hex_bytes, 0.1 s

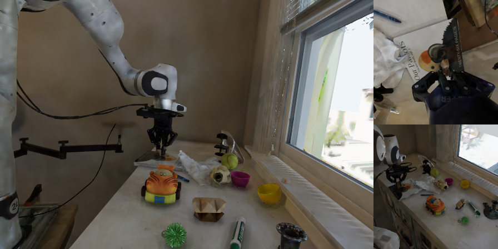R -88 239 846, -1 100 -1, -91 0 42, 21. Camera 266, 1 14 99, 100 -8 0

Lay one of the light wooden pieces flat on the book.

8008008008008008007F1
